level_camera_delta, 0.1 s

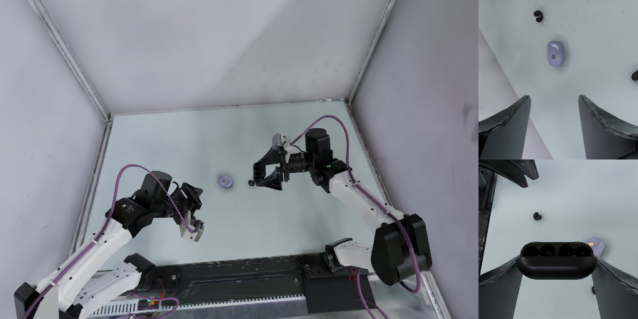R 50 726 438, -98 18 2, 2 1 100, 68. L -147 781 375, 68 67 31, -46 71 -53, 49. Camera 956, -1 83 56, 100 2 0

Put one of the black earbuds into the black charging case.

R500500500500500500459 L478529499487488526499
